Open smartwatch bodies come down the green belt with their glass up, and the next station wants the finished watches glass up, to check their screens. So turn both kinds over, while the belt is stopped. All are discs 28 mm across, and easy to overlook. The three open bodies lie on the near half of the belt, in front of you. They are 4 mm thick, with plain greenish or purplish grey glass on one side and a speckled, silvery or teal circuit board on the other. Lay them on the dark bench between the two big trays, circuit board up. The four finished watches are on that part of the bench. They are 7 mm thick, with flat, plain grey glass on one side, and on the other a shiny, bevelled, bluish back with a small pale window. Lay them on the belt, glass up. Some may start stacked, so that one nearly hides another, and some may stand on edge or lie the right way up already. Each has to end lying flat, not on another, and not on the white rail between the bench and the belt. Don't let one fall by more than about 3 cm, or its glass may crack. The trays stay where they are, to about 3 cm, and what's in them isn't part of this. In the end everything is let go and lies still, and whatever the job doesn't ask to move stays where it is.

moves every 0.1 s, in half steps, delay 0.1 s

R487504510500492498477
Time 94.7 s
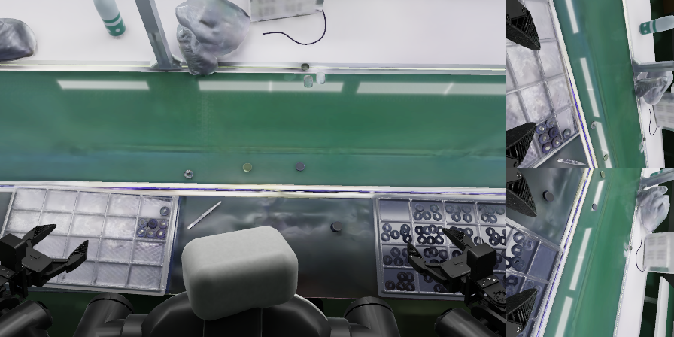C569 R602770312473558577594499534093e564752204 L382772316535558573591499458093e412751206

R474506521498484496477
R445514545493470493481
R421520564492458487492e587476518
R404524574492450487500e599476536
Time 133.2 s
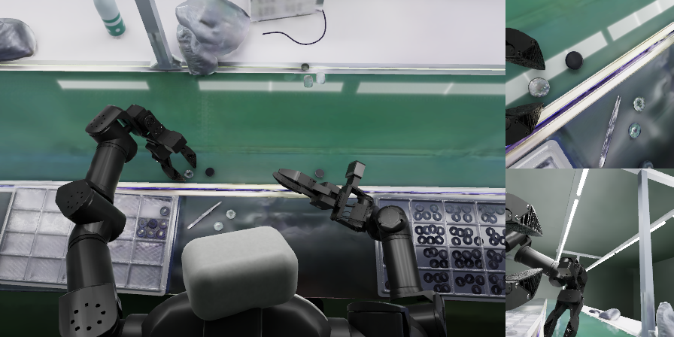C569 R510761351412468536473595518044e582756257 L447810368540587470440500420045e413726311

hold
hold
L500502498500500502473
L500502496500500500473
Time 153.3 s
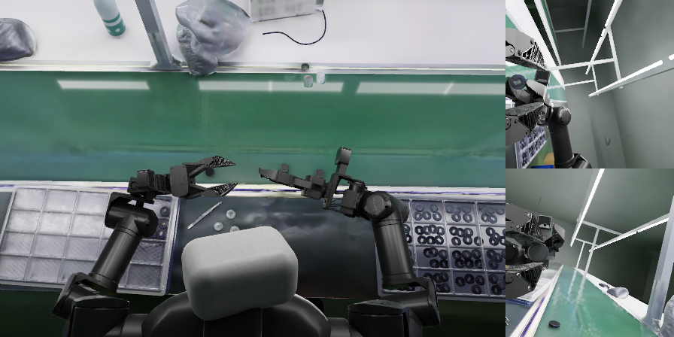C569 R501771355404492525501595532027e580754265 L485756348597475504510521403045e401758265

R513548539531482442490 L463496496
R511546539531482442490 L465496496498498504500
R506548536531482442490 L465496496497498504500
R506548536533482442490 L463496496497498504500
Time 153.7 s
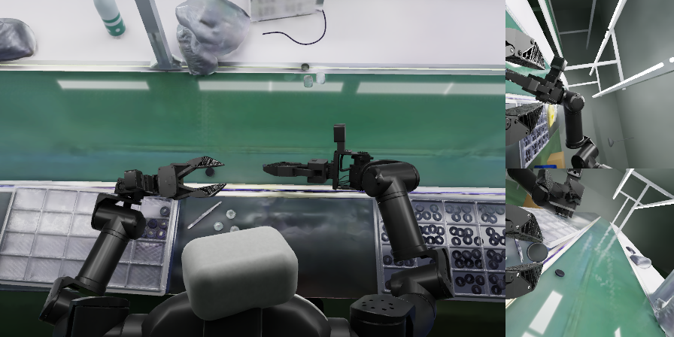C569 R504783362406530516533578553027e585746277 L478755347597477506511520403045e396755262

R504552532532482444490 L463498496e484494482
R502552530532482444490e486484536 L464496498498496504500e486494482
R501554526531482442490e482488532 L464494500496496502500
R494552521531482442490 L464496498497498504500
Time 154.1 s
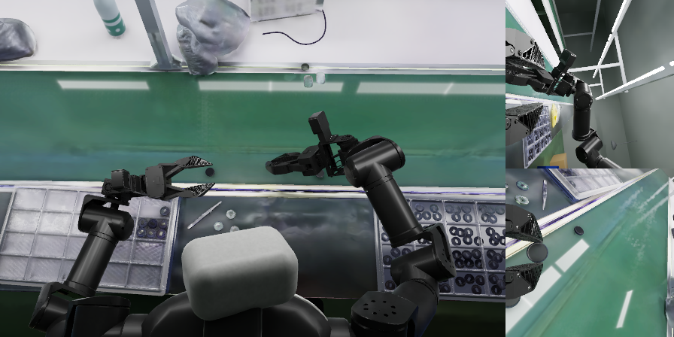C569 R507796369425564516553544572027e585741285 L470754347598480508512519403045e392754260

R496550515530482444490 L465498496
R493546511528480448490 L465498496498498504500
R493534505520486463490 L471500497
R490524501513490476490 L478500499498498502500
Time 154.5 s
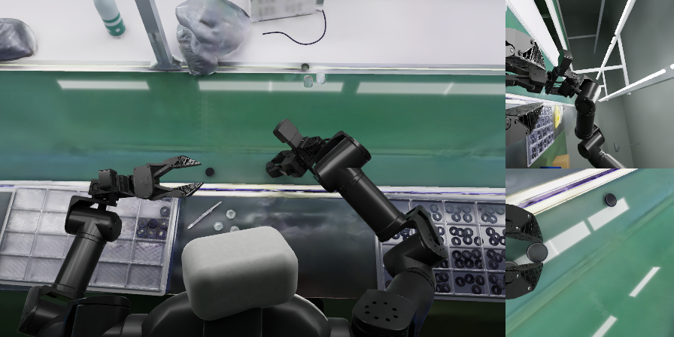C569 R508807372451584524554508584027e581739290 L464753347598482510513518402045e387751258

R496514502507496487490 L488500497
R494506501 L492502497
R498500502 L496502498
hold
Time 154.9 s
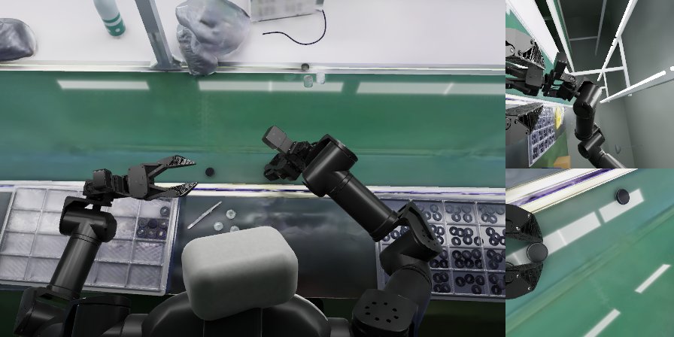C569 R507810372458587526552500585027e579739291 L461752347598483511514518403045e386750257

R498498502
R496498502
R496498502
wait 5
R500498502500500500518
R500498502500500500518
R502480500500500502515
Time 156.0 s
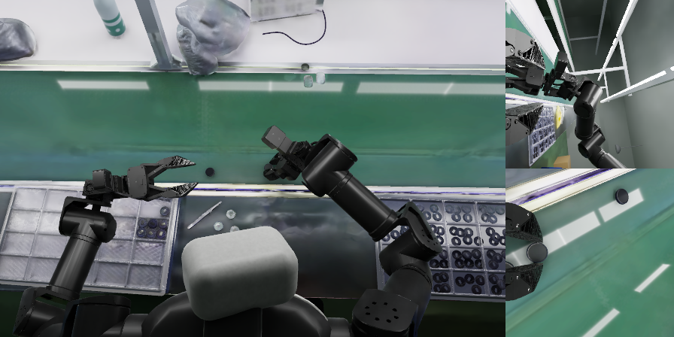C569 R507810372458587526552500585034e579739292 L461753347598483511514517402045e386750257

R504462498500500502506
R526424501
R543396503502500502500
R554406510504502503500
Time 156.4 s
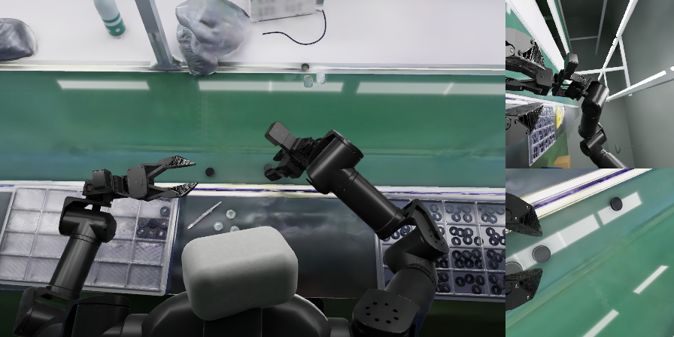C569 R511797371457586526552501585044e584735292 L461753347598483511514517402045e386750257

R553430506
R540464499
R525478503
R510494497
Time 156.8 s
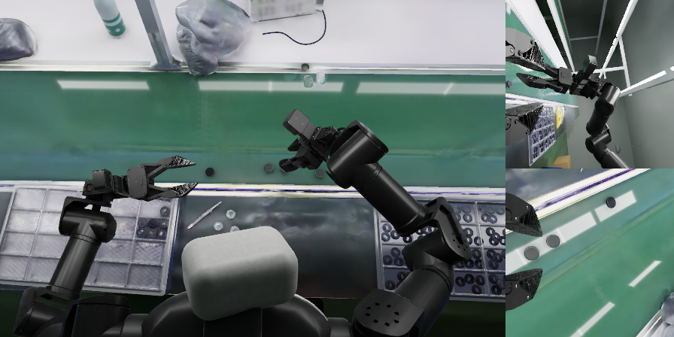C569 R518788372456585527553500585044e590730291 L461753347598483511514517402045e386750257

R504496500
hold
hold
hold
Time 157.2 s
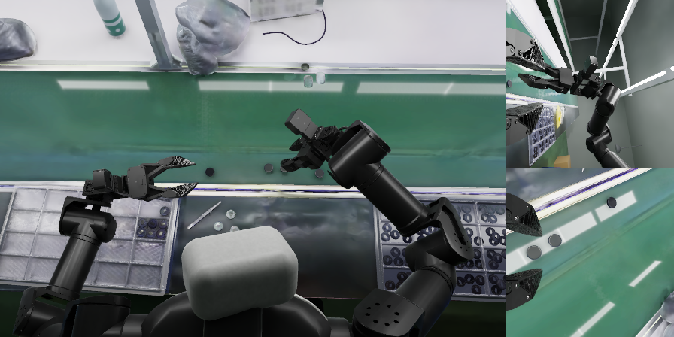C569 R519787372456586527553500585044e591730291 L461753347598483511514517402045e386750257

hold
hold
hold
hold
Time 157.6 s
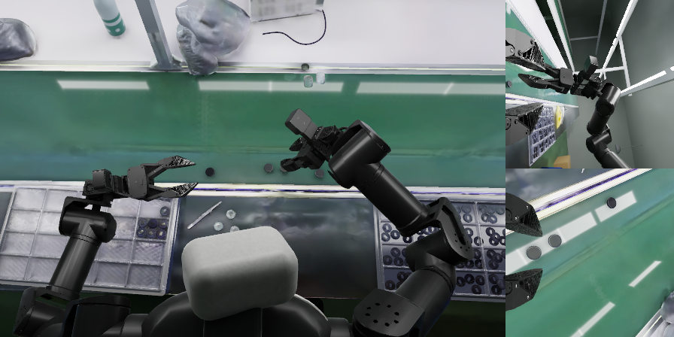C569 R519787372456586527553500585044e591730291 L461753347598483511514517402045e386750257

hold
hold
hold
hold
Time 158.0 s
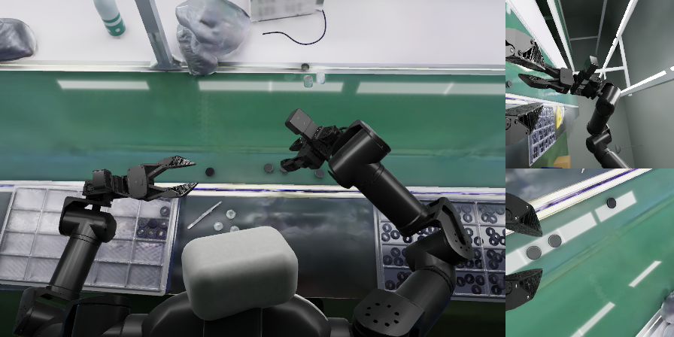C569 R519787372456586527553500585044e591730291 L461753347598483511514517402045e386750257

hold
hold
hold
hold
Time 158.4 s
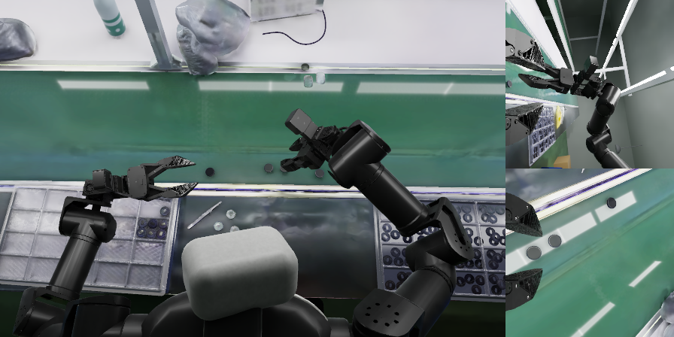C569 R519787372456585527553500585044e591730291 L461753347598483511514517402045e386750257

done
